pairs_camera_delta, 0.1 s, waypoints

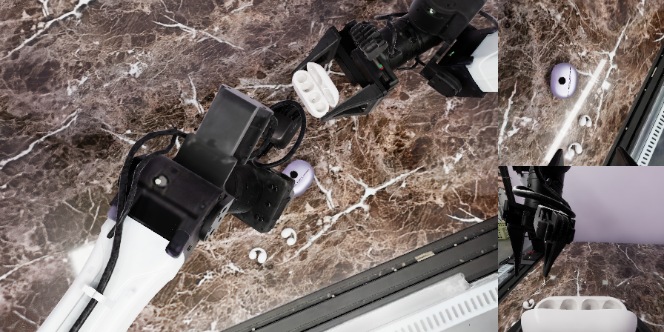R 86 -97 606, -86 51 -10, -52 -84 19, 68. L 33 31 605, 47 7 88, 77 44 -45, 41. Camera 757, 0 -19 -98

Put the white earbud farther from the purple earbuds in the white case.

R: position x=+0 y=-1 z=+0 rotation rx=+0.0 ry=-0.2 rz=+0.3 grip=-41 | L: position x=-15 y=+64 z=+47 rotation rx=-18.4 ry=-23.0 rz=-3.4 grip=+1
